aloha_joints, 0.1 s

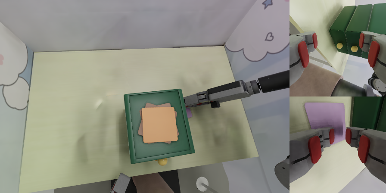R joints -67 103 -94 88 30 -103 16, 398 -146 24, 1 65 -76, 0 76 65, 37. L joints -94 -93 -74 -92 27 147 121, 139 136 91, 75 -50 -44, 36 -24 90, 106. Camera 285 102 629, 26 -14 -95, -11 -99 12
[-1.641, -1.631, -1.287, -1.610, 0.480, 2.567, 2.120, 1.00, -1.175, 1.794, -1.633, 1.541, 0.529, -1.805, 0.277, 0.35]

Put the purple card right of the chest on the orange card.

[-1.637, -1.632, -1.286, -1.611, 0.481, 2.563, 2.118, 1.00, -1.219, 1.788, -1.646, 1.653, 0.521, -1.905, 0.269, 0.36]
